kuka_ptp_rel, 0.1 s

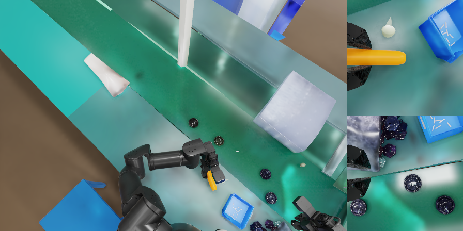R joints -46 -56 56 -116 28 61 93, 420 -301 135, 0 0 -100, 98 -17 0, 16. L joints -17 39 -38 -109 -28 12 -88, 323 114 34, -20 -36 -91, -87 50 -1, 30. Camera 131 210 1206, 26 23 -94, 67 -74 0

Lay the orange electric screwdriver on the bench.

R: GRIP(16.3)
L: PTP_REL {A1 -0.05, A2 0.01, A3 -0.08, A4 0.36, A5 -0.02, A6 -0.29, A7 0.17}
L: GRIP(14.6)
